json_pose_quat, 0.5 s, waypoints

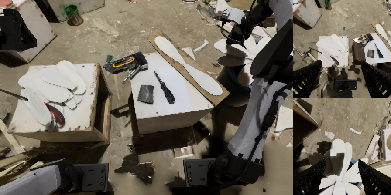R 538 -401 52, 31 2 -95, 82 -51 25, 77. L 274 274 307, 47 -1 -88, 1 -100 2, 94. Camera 43 7 545, 39 -3 -92, -4 -100 2
{"right": {"position": [0.538, -0.401, 0.052], "rotation": [0.067, 0.856, 0.493, 0.140], "gripper": 0.077}, "left": {"position": [0.274, 0.274, 0.307], "rotation": [0.006, 0.970, 0.006, 0.245], "gripper": 0.094}}

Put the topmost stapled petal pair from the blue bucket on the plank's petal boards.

{"right": {"position": [0.529, -0.404, 0.043], "rotation": [0.050, 0.859, 0.493, 0.126], "gripper": 0.076}}
